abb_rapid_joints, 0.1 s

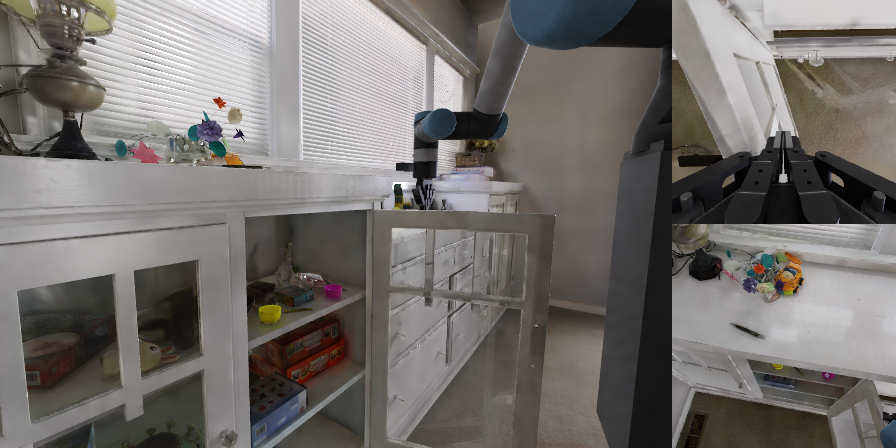R joints -241 -39 90 -140 -90 -51, 444 -530 274, 0 0 -100, -18 -98 0, 1. Camera 188 500 352, 48 -87 -11, -87 -49 0
MoveAbsJ [-241.2,-39.1,89.6,-140.1,-89.8,-51.0], vmax, fine, tool0;
g_MoveTo 1.3;

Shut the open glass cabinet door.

MoveAbsJ [-240.0,-41.0,93.2,-142.9,-89.0,-49.8], vmax, fine, tool0;
g_MoveTo 0.2;
